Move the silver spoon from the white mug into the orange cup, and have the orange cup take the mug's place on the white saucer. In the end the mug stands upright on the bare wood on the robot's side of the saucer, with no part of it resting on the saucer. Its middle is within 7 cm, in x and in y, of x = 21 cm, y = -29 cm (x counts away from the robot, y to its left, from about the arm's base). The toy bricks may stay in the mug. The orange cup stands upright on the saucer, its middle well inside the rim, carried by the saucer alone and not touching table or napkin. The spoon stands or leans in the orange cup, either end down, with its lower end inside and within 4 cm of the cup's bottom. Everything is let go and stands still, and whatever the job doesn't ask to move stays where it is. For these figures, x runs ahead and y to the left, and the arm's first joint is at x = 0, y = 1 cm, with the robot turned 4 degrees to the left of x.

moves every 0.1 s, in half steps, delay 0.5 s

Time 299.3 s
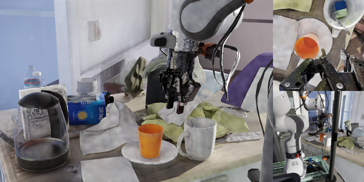C516 R530583481491599507568511427035e613476397

R522490501506496498500
R519490503506498498500
R517490504
R517492504
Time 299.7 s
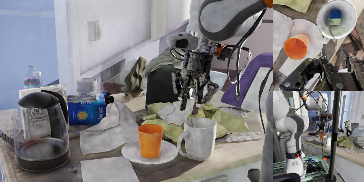C516 R537584480488599506578513439035e621481392

R514492503
R509494501
R506496499
hold
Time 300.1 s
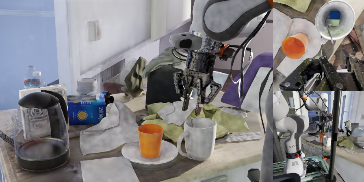C516 R538583480489599506580513441035e623483391

hold
hold
hold
hold
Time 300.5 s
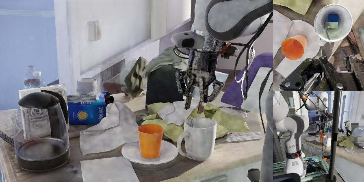C516 R539582480489599508580513442035e625485391

hold
hold
hold
R497512503
